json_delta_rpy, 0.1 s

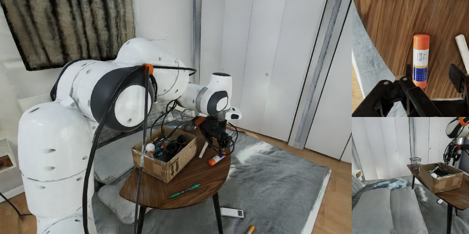R 599 -79 70, 1 3 -100, 24 97 3, 56. Camera -52 -343 590, 72 53 -45, 57 -82 -5

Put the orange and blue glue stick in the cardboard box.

{"arm": {"position": {"x": 0.0, "y": -0.2, "z": -3.2}, "rotation": {"roll": 0.1, "pitch": 0.2, "yaw": -0.2}}}
